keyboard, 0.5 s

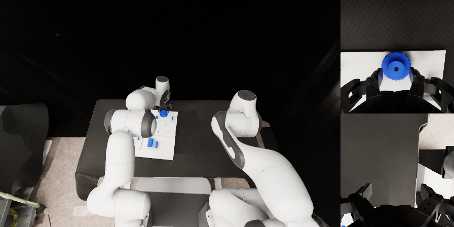R 293 894 474, -1 100 -3, -1 -3 -100, 85. L -48 1154 827, -1 100 -1, 99 0 -10, 48. Camera 1202, 0 82 57, 100 0 0

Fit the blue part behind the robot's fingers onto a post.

L> w1
